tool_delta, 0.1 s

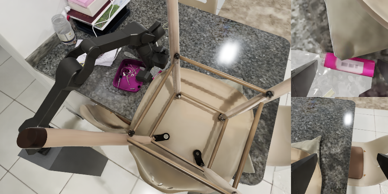R 473 371 167, 26 65 71, 94 0 -34, 86. L 54 630 441, 41 90 -17, -47 5 -88, 86. Camera 648, 0 89 46, 100 0 0

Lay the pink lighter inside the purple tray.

R500500500500500500500 L500500500499501505499
